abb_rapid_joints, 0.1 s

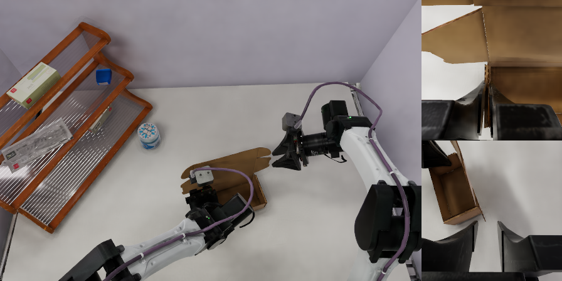R joints -4 121 96 -61 -63 -79, 414 -196 114, 8 89 -45, 98 -15 -11, 35. L joints -56 113 73 -29 -47 -62, 312 20 44, 74 20 -65, 26 -97 -1, 8. Camera 58 13 918, 46 -3 -89, -4 -100 1
T_ROB_R: MoveAbsJ [-3.5,121.4,95.5,-61.2,-62.6,-79.4], vmax, fine, tool0;
T_ROB_R: g_MoveTo 35.3;
T_ROB_L: MoveAbsJ [-56.0,113.5,73.0,-28.8,-46.8,-61.5], vmax, fine, tool0;
T_ROB_L: g_MoveTo 7.8;

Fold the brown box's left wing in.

T_ROB_R: MoveAbsJ [2.6,119.8,94.3,-58.7,-57.2,-75.4], vmax, fine, tool0;
T_ROB_R: g_MoveTo 34.0;
T_ROB_L: MoveAbsJ [-56.1,113.8,73.1,-29.5,-46.1,-61.8], vmax, fine, tool0;
T_ROB_L: g_MoveTo 0.0;
